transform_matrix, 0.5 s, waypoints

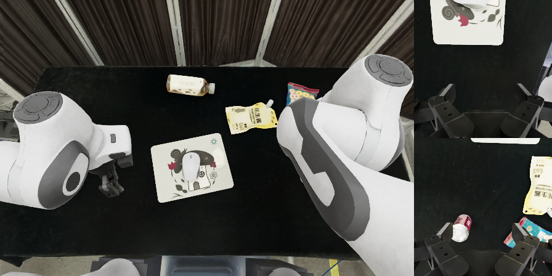R 395 -262 217, 1 1 -100, 96 29 1, 85. L 293 238 192, -7 -4 -100, -95 -29 8, 85. Camera 148 -11 845, 37 2 -93, 5 -100 0
right matrix: -0.287 0.958 0.011 0.395 0.958 0.287 0.012 -0.262 0.009 0.014 -1.000 0.217; gripper: 0.085
left matrix: 0.291 -0.954 -0.073 0.293 -0.957 -0.288 -0.042 0.238 0.019 0.082 -0.996 0.192; gripper: 0.085

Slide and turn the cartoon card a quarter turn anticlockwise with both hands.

right matrix: -0.306 0.952 -0.005 0.381 0.952 0.306 0.009 -0.266 0.010 -0.002 -1.000 0.224
left matrix: 0.290 -0.954 -0.075 0.293 -0.957 -0.288 -0.042 0.238 0.018 0.084 -0.996 0.192
